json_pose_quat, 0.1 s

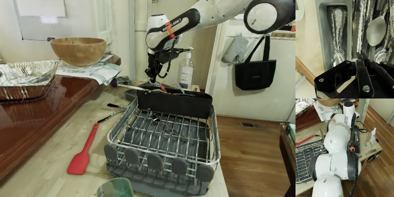R 750 -277 91, 6 -13 -99, 27 96 -11, 3. Camera 384 611 454, 37 -82 -45, -91 -42 3
{"arm": {"position": [0.750, -0.277, 0.091], "rotation": [0.041, 0.135, 0.988, -0.059], "gripper": 0.003}}

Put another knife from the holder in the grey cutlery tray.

{"arm": {"position": [0.762, -0.283, 0.078], "rotation": [0.045, 0.151, 0.985, -0.076], "gripper": 0.000}}
